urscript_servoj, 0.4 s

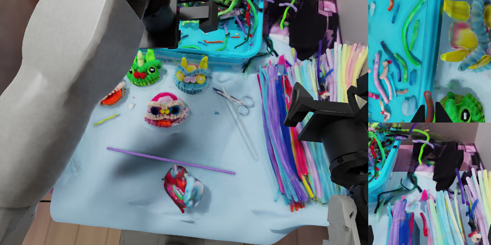R joints 30 -3 -3 125 -4 -26 1, 448 -253 153, 93 -1 -36, -2 -100 -1, 89. L joints 15 9 -26 -98 -78 30 91, 567 37 115, 27 -11 -96, -96 -4 -26, 8. Camera 253 -38 510, 31 6 -95, 9 -100 -4
servoj([0.5304, -0.0467, -0.0594, 2.1776, -0.0723, -0.4460, 0.0115]) # right
rq_move(3) # right
servoj([0.2638, 0.1515, -0.4619, -1.7079, -1.3583, 0.5259, 1.5834]) # left
rq_move(231) # left

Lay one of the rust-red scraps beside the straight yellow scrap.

servoj([0.5273, -0.0469, -0.0595, 2.1804, -0.0725, -0.4519, 0.0113]) # right
servoj([-0.0900, 0.2054, -0.3193, -2.0175, -1.4242, 0.7289, 1.5442]) # left
rq_move(244) # left
